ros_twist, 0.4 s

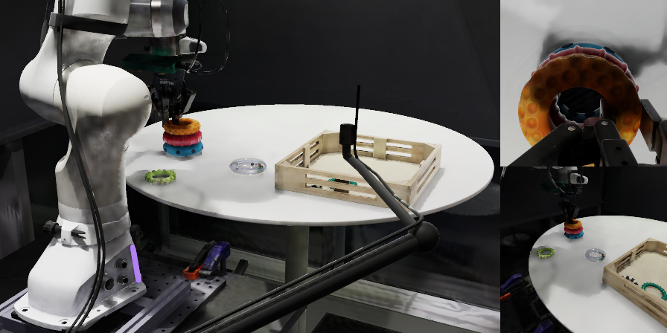R 515 180 70, 0 0 -100, 0 100 0, 25. Camera -813 -697 503, 85 42 -32, 45 -89 0

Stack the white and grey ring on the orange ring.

twist: {linear: {x: 0.000, y: 0.000, z: 0.030}, angular: {x: -0.01, y: 0.01, z: 0.00}}
gripper: {position: 0.037}
